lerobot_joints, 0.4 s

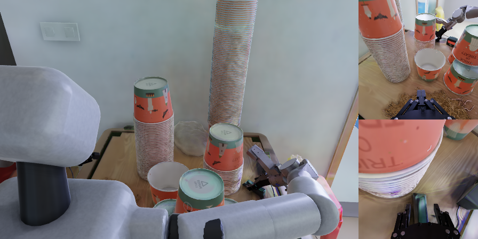R joints 69 64 -98 -47 54 -3 42, 554 -496 31, 57 33 -75, 65 -74 18, 50. L joints -47 77 53 -128 -72 25 -16, 400 81 264, 43 -80 -41, -88 -47 0, 0. Camera -281 -222 810, 86 4 -50, 5 -100 1
{"right_j1.pos": 69.4, "right_j2.pos": 63.5, "right_j3.pos": -98.3, "right_j4.pos": -47.4, "right_j5.pos": 54.4, "right_j6.pos": -3.4, "right_j7.pos": 42.2, "right_grip.pos": 72, "left_j1.pos": -47.0, "left_j2.pos": 77.4, "left_j3.pos": 52.8, "left_j4.pos": -128.2, "left_j5.pos": -72.3, "left_j6.pos": 24.6, "left_j7.pos": -15.7, "left_grip.pos": 0}

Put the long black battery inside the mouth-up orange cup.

{"right_j1.pos": 68.7, "right_j2.pos": 61.8, "right_j3.pos": -98.3, "right_j4.pos": -45.3, "right_j5.pos": 54.8, "right_j6.pos": -4.0, "right_j7.pos": 42.1, "right_grip.pos": 74, "left_j1.pos": -47.0, "left_j2.pos": 77.4, "left_j3.pos": 52.8, "left_j4.pos": -128.2, "left_j5.pos": -72.3, "left_j6.pos": 24.6, "left_j7.pos": -15.7, "left_grip.pos": 0}
